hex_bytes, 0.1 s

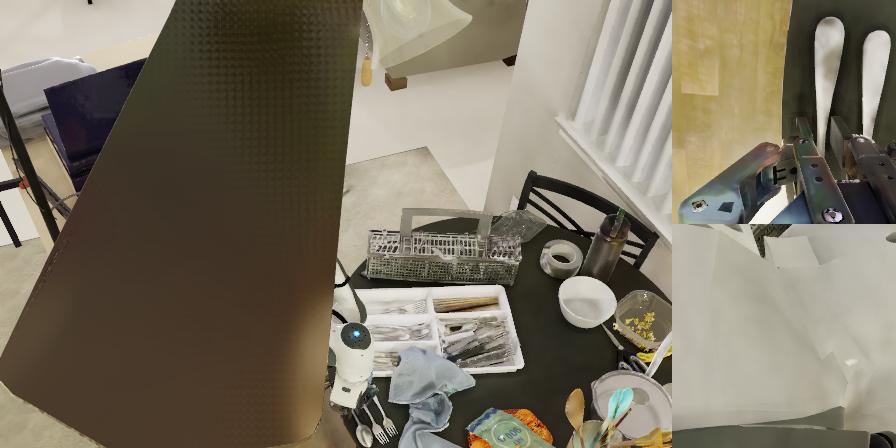R 44 1648 899, 0 100 0, 91 0 42, 21. Camera 1668, 0 72 69, 100 0 0

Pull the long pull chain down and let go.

7E781C6F8800800800C2D
